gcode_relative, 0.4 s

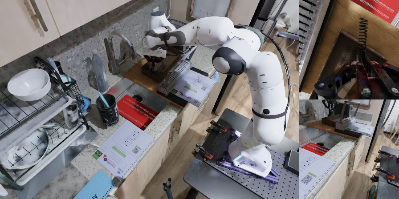R 699 -134 286, 5 0 -100, 90 44 4, 10. Camera 157 654 1074, 38 -52 -77, -81 -59 0

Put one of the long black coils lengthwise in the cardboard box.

G91 G1 X34.5 Y-54.7 Z-37.7 A0.5 B-1.7 C-15.9 S0.0
